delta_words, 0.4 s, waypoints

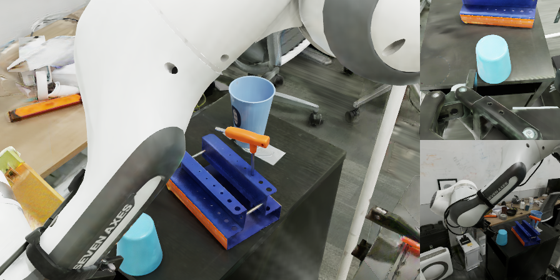R -155 587 462, 47 62 63, 74 11 -67, 88. Camera 735, 0 65 76, 100 0 0

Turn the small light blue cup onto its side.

R right 18 down 90 away 44 tipaway 4 ccw 14 tipright 11
